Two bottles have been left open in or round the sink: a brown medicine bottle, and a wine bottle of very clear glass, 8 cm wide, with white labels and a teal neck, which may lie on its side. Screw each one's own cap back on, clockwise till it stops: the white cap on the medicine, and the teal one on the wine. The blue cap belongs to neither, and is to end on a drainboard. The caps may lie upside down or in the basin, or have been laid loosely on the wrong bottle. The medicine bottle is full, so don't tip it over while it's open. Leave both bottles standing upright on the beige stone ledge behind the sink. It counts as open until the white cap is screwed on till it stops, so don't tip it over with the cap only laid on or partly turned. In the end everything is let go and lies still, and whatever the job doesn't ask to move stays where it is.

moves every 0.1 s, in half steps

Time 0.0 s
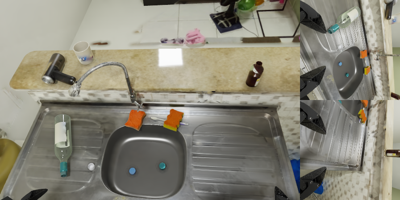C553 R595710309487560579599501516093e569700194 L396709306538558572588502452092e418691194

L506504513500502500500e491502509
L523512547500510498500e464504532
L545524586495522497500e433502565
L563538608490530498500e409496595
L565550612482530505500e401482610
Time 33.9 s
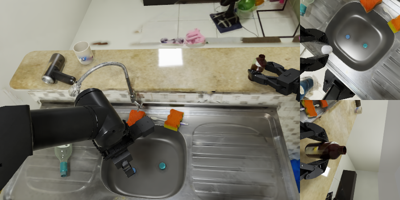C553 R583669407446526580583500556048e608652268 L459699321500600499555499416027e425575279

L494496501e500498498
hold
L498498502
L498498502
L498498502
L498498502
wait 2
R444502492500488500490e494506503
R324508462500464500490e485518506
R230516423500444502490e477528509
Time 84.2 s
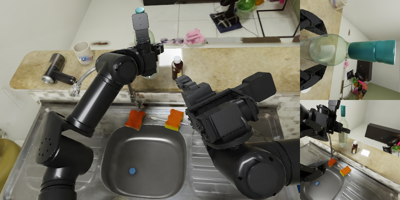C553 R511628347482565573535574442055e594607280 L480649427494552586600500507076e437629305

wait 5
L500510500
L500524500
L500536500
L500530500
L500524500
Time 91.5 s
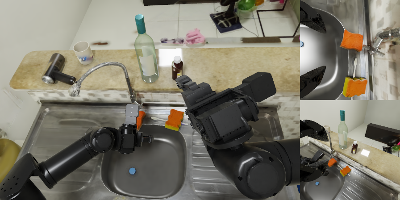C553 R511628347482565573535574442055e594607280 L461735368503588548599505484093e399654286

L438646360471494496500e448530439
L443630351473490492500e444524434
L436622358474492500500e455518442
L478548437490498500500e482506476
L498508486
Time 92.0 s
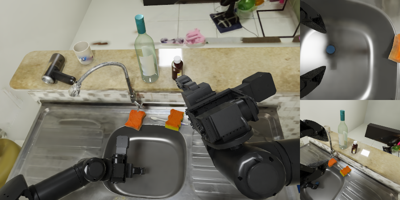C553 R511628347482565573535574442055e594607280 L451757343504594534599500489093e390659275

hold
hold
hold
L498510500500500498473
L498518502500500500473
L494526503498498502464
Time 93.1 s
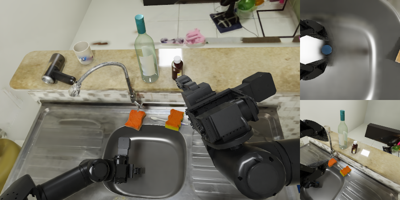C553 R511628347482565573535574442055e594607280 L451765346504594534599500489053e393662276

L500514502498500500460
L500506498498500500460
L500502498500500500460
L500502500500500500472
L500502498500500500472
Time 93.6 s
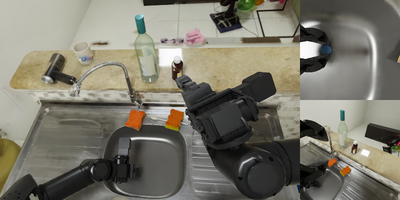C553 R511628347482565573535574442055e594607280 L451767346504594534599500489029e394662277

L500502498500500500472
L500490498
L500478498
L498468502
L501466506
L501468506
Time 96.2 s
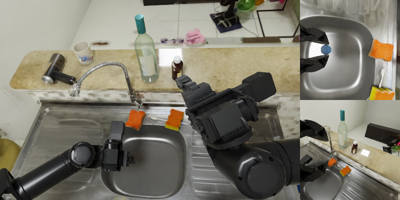C553 R511628347482565573535574442055e594607280 L451734345504594533599500489029e386650275

L500492502
L498496502
L498496502
L498496502
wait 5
L436508516498482498490e483492482
L286516540496440499490e451470443
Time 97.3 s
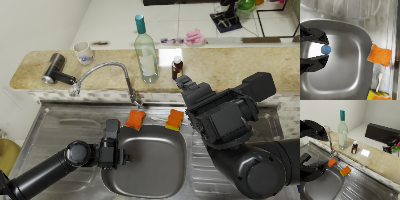C553 R511628347482565573535574442055e594607280 L441734348502595533600498500029e384648273

L155508544498408502490e432450411
L262500520501440506490e457466440
L350492500503464504490e476478463
L437498497502484498490e489490483
L455498499500490502490
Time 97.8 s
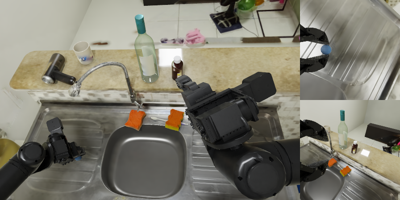C553 R511628347482565573535574442055e594607280 L394733352487594531591500541029e375641260

L504504499
L504504499
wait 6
L500512500
L500524500
L500528498
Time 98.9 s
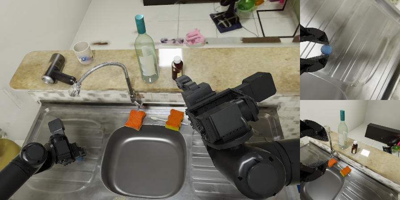C553 R511628347482565573535574442055e594607280 L395736352487594531591499541029e375642261

L500524498
L500520500
L500518500
L500516498
L498510498500500500524
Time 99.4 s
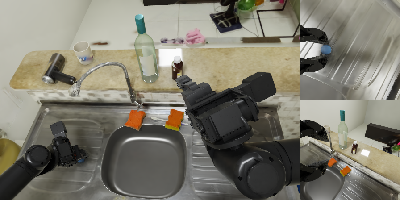C553 R511628347482565573535574442055e594607280 L395740352487594531591499541030e376644262

L500504500500500500524
L500502500500500502521
L500502500500500502508
hold
hold
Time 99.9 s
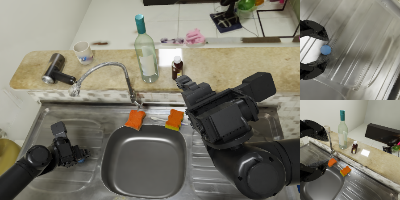C553 R511628347482565573535574442055e594607280 L394741352486594531591500541052e376644262

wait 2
L502488498
L501476496
L498474500
L498472502
L502470498
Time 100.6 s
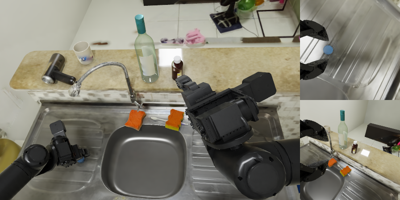C553 R511628347482565573535574442055e594607280 L395736351486594530591500541052e375642260

L500464500
L500464500
L498476502
L500476500
L499472496
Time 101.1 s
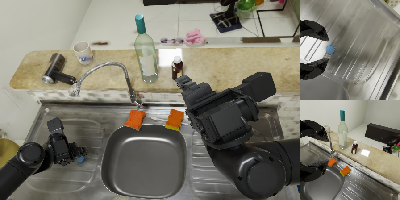C553 R511628347482565573535574442055e594607280 L396731350486594530591500541052e374640259

L498472500
L498484502
L498492502
L498494502
L498494502
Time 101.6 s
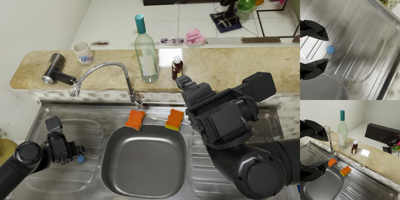C553 R511628347482565573535574442055e594607280 L396728350486594531591500540052e374639258

L498496502
hold
hold
hold
hold
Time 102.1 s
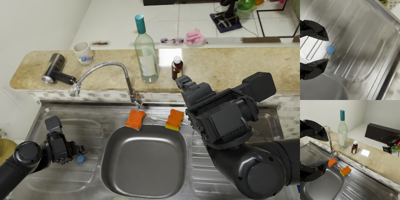C553 R511628347482565573535574442055e594607280 L395728350486594531591500541052e374639258

hold
hold
hold
hold
hold
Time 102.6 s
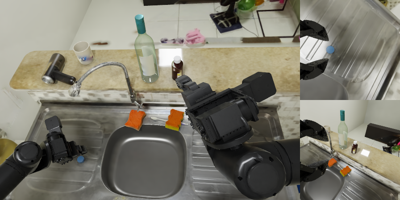C553 R511628347482565573535574442055e594607280 L395728350486594531591500541052e374639258

hold
hold
hold
hold
hold
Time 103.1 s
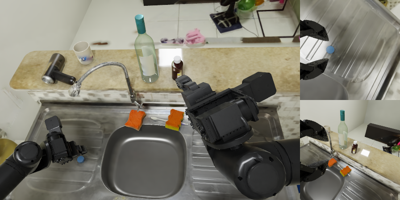C553 R511628347482565573535574442055e594607280 L395728350486594531591500541052e374639258

done
